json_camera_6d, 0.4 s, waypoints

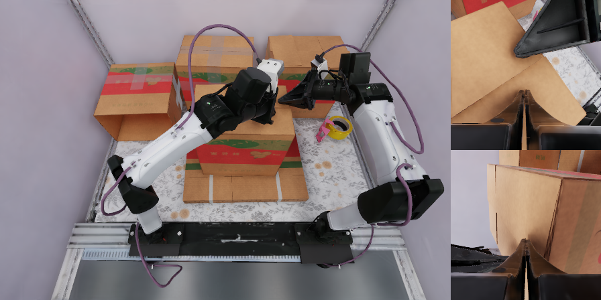R 178 -158 652, -81 -18 55, 47 35 81, 0. L 139 -116 624, 64 -33 69, 76 39 -52, 0. Camera 855, -2 -49 -87
{"right": {"position": [0.178, -0.158, 0.652], "rotation": [0.344, -0.918, 0.199, 0.470, 0.352, 0.809], "gripper": 0.000}, "left": {"position": [0.139, -0.116, 0.624], "rotation": [0.104, -0.859, -0.501, 0.760, 0.394, -0.518], "gripper": 0.000}}

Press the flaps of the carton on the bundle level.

{"right": {"position": [0.179, -0.154, 0.656], "rotation": [0.355, -0.917, 0.181, 0.486, 0.347, 0.802], "gripper": 0.000}, "left": {"position": [0.133, -0.108, 0.628], "rotation": [0.138, -0.847, -0.513, 0.746, 0.430, -0.509], "gripper": 0.000}}
